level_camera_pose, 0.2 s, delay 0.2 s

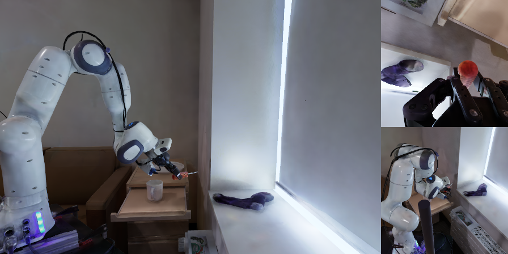R -61 359 992, 55 77 33, -51 -1 86, 29. Camera 527, 0 12 99, 100 0 0
R485590498555577533449499586029

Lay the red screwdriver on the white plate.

R476589511552577536443500582000
